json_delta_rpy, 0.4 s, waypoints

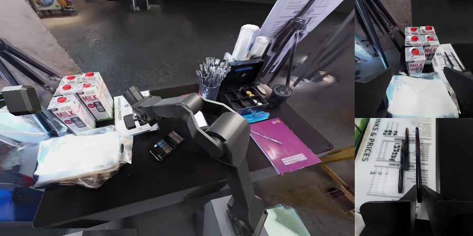R 452 -14 42, 58 12 -80, 20 -98 0, 7. L 352 279 296, 79 0 -62, -1 -100 -1, 86. Camera 24 -80 535, 63 -13 -77, -20 -98 0

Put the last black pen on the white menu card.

{"right": {"position": {"x": -0.9, "y": -0.6, "z": -19.2}, "rotation": {"roll": 0.0, "pitch": 0.2, "yaw": 0.1}, "grip": 0.02}, "left": {"position": {"x": 0.0, "y": -0.2, "z": 0.6}, "rotation": {"roll": -0.1, "pitch": -0.1, "yaw": 0.0}}}
